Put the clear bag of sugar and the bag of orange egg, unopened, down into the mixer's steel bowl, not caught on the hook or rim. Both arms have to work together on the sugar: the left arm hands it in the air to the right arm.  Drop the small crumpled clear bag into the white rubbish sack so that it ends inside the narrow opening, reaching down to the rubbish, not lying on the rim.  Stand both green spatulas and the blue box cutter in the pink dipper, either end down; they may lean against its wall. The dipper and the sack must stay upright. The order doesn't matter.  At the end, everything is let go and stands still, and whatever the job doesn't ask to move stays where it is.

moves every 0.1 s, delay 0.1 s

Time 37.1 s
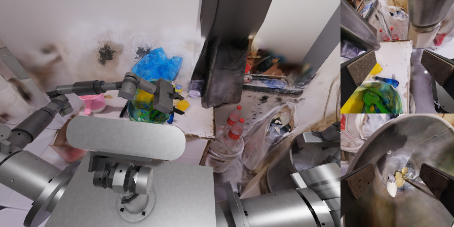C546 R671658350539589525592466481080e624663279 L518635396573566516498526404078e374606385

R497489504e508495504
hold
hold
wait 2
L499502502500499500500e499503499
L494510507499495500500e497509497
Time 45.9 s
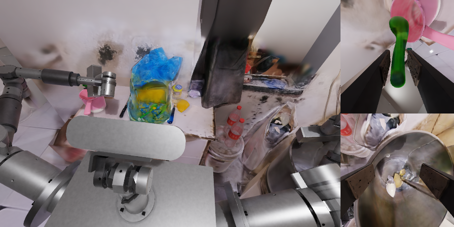C546 R669652352542587526591463480080e629660281 L382627430429554545505568427028e348579379

L477517518483485486490e495510498
L478518515483486484490e495509498
L480518511484487483490e495509498
L482518509485488481490e495510498
L485518508487489480490e495510497
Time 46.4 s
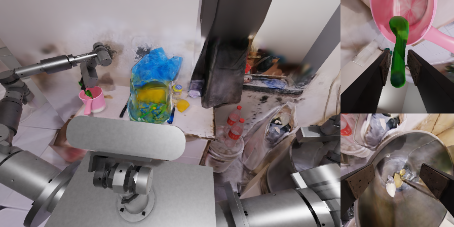C546 R669652352542587526591463480080e629660281 L371636438442581506541535416028e345583378

L487517506489490481490e495509497
L489515504491492482490e495508497
L491513504493493483490e495507497
L494510503495494486490e497505498
L496507502497496490490e498504498
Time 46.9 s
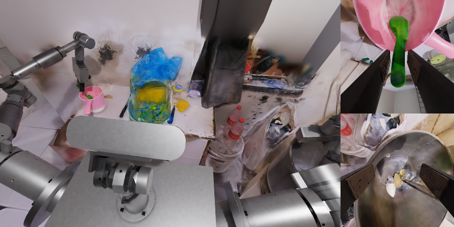C546 R669652352542587526591463480080e629660281 L364644441474595483560502420028e343588377

L498505501498498495490e498502499
L499502500e500501500
hold
hold
hold
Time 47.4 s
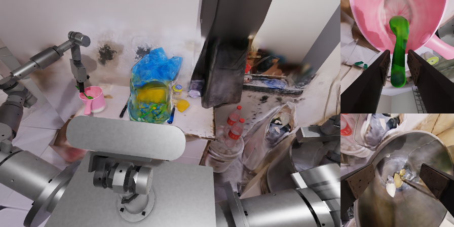C546 R669652352542587526591463480080e629660281 L364645442481596480562496422028e342589376

hold
L499506498
L498511496
L497510496
L498510498
L499512499
L500508500500500500515
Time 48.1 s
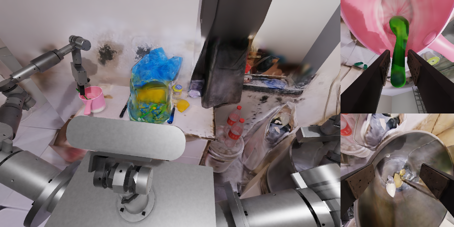C546 R669652352542587526591463480080e629660281 L363650440481596479562495422028e341591375

L500502500500500500515
L500500500500500500505
hold
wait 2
L500494500
L500488500
